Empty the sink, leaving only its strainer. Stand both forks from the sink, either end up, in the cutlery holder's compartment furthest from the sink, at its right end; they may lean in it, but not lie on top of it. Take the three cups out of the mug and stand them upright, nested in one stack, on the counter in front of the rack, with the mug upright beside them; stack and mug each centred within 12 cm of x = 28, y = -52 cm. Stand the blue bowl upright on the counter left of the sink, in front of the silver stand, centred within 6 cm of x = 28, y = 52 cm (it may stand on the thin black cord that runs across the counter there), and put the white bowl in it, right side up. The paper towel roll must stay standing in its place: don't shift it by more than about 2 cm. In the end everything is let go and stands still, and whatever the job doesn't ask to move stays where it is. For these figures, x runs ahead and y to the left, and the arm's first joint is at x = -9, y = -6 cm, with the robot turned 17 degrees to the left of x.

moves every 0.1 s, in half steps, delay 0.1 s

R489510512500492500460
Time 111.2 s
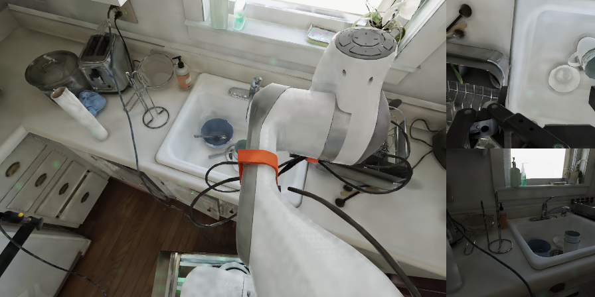C564 R559629315517598511404514522088e504562195

R478520523497484500460
R456548543496464499460
R438572559494450500464
R428594558492432500473
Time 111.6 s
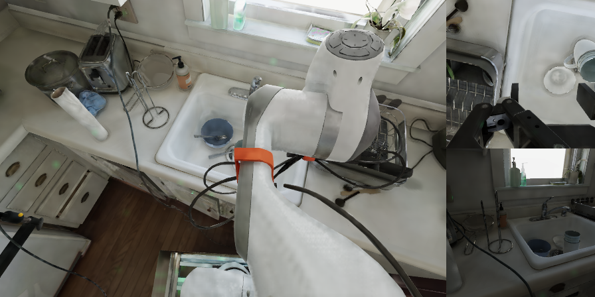C564 R556633318517598511402515513063e505562197

R423608548490422502482
R429612529490414502492
R435612513492410503500
R441612499490408504500
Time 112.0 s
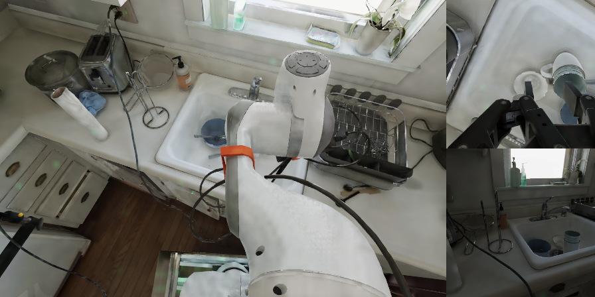C564 R545648324514599511404516475040e509560203

R443610490490406504500
R443610484492406503500
R444610483492406503500
R444610483492406503500
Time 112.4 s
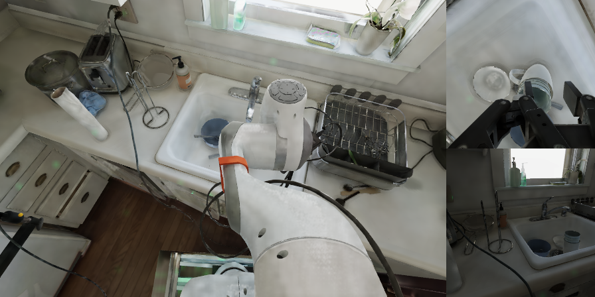C564 R537665323508599509425512435040e513560206

R447610483492406503500
R449600498493414502500
R451590511493422502500
R457558553496442502500
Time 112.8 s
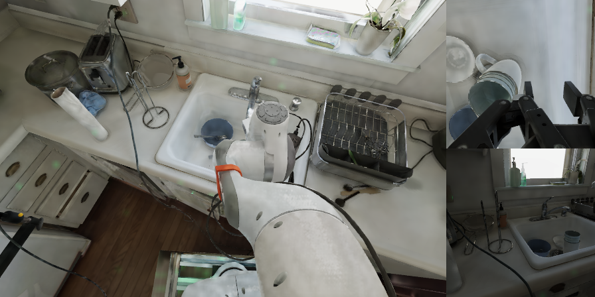C564 R529681320503600506461507408040e516559213

R461530590497460500500
R473528607499476501500
R481538612499484501500
R493552585499490501500
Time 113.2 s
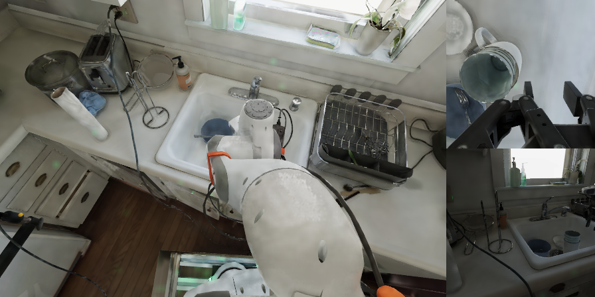C564 R522687329502600505480505402040e515558226

R501560557499494499500
R505544535
R503522523
R500504517
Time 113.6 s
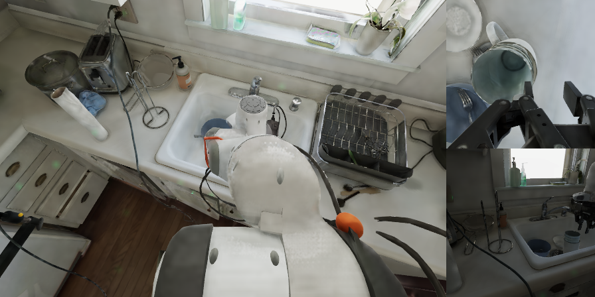C564 R522695336503600503482504402040e512560239

R500494514
R499492513504496504500
R499492510
R499494507
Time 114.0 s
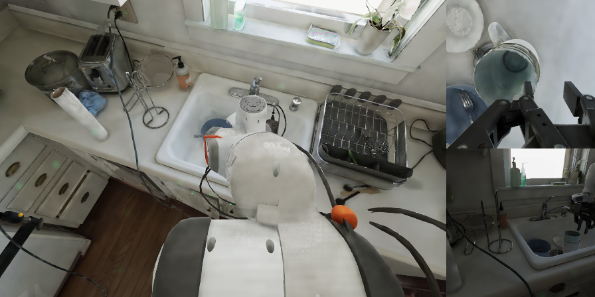C564 R522695337503600504483504402040e511560240

R499496504
hold
hold
hold
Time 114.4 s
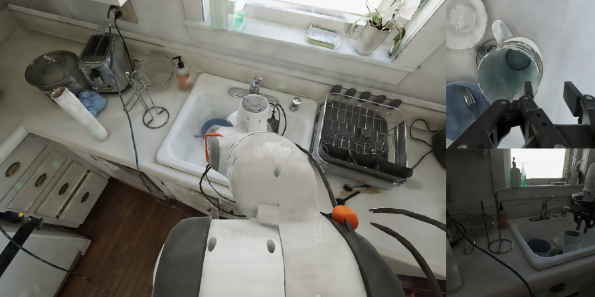C564 R522695338502600505484505401040e511560241

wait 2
R500514500
R500528500497502500500
R500556500
R500582500
R500600500
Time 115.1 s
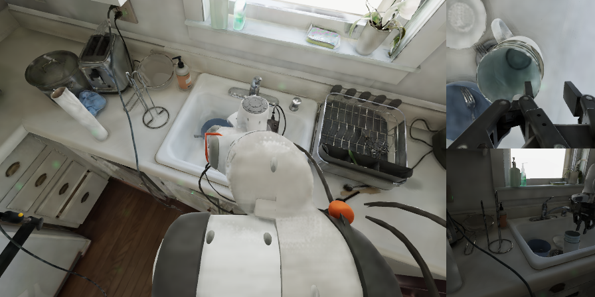C564 R522697338501600505483505402040e510561243

R500608500
R500592500494498497500
R499574501
R499546504
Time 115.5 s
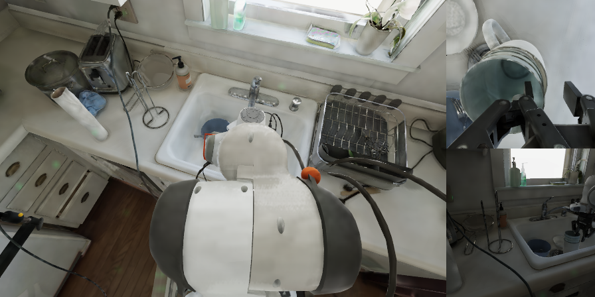C564 R522710338501600504483504401040e507564253

R499522507
R500510506
R502506504
R500506503500500500490
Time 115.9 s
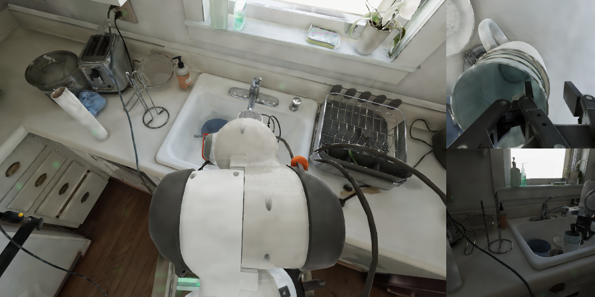C564 R522714338502600503484503401040e506566257

R501508501500500500490
R501508501500500500461
R501508501500502500470
R501506501500500500471
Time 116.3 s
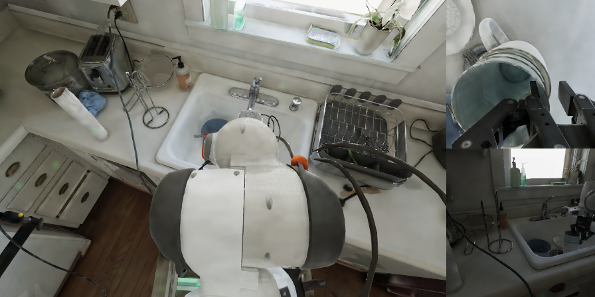C564 R522714338502600503484503401024e506566257

R501504501500500500481
R500502500500500500490
R501502499500500500491
R501502499500500500491
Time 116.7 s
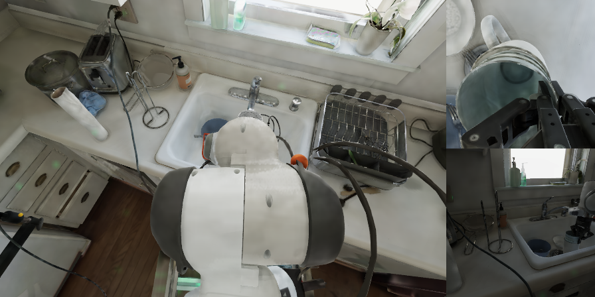C564 R522715338502600503484503401009e506566258

R501482499
R503462500
R511422488499508499491
R522382477499516499491
R541342451501534499491
R552316428504548501491
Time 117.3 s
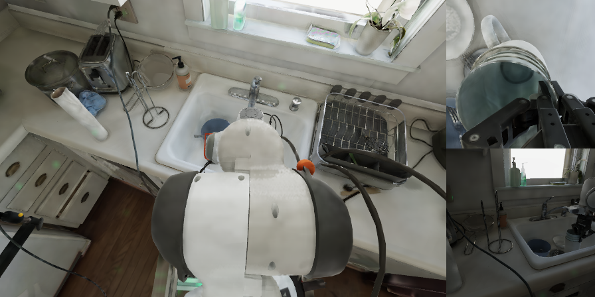C564 R524710337503600501481501402009e508564253

R561306404506558500491
R564308387507562501491
R568318380507564498491
R572328378507564498491
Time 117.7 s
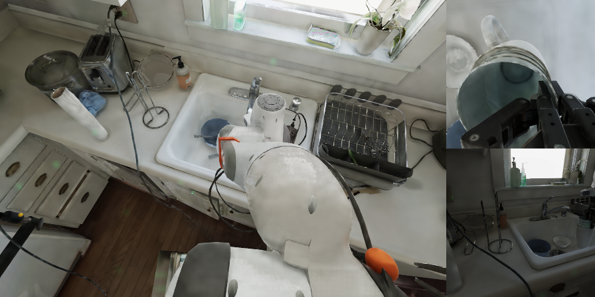C564 R534687328503600500456501410009e515559229

R585342382507564496491
R598354386507564496491
R616374393507574493491
R632390396505582491491
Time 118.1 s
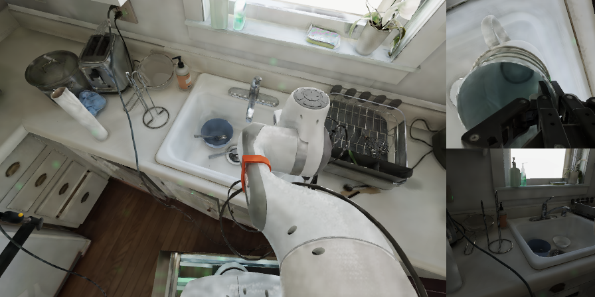C564 R548666313503600500431502428009e516560205

R648410406503590491491
R659424414501594490491
R671440422500598492491
R678452429498600490491
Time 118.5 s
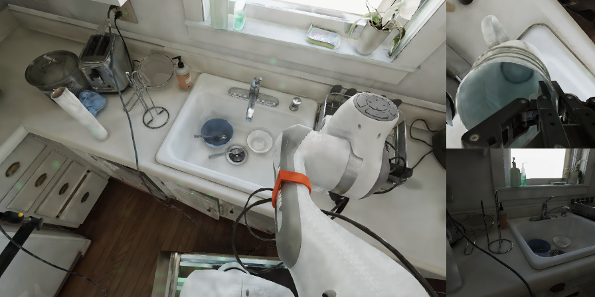C564 R569655300504600501407504463009e511562196

R682462434497600492491
R687466438494600492491
R690470440493600493491
R691472445493600493491
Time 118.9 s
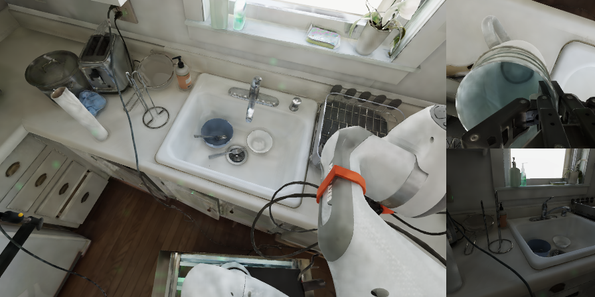C564 R593652289506600500401506510009e511561202

R691476450494586494491
R693478454496572496491
R696482460496552496491
R700484464496540496491
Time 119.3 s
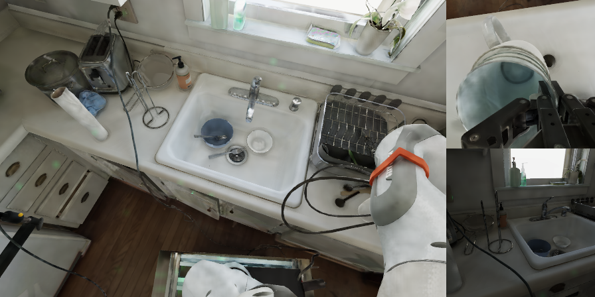C564 R619651280505600498412506547009e518559217

R699486469494528494491
R696488469493522493491
R666506474491514495491
R635520480490510496491
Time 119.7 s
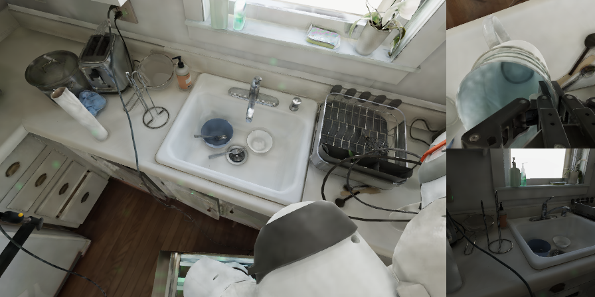C564 R645652275506600498421506561009e530562235

R586536488491506497491
R551544496493504499491
R527530501
R517516502
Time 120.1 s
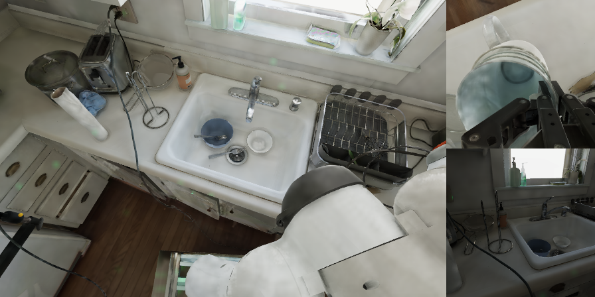C564 R657661272505600494423508563009e540568247

R513502501
R511496500
R510494498
R507496498
